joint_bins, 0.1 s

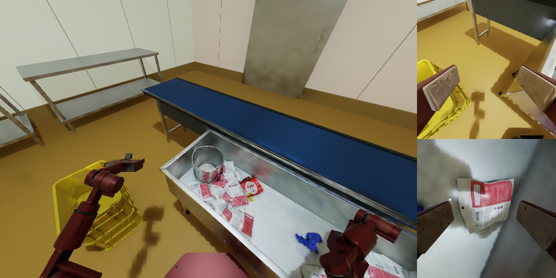R joints 123 -90 -18 -71 -51 101 39, 174 -570 102, -51 13 -85, -82 22 52, 74. L joints 58 88 -74 -89 6 66 -18, 600 409 321, 76 1 -64, 1 -100 -1, 74. Base. Camera 129 0 932, 73 0 -68, 0 -100 0

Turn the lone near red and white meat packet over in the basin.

128 128 129 133 128 125 131 255 128 128 128 128 128 128 128 255 128 128 128
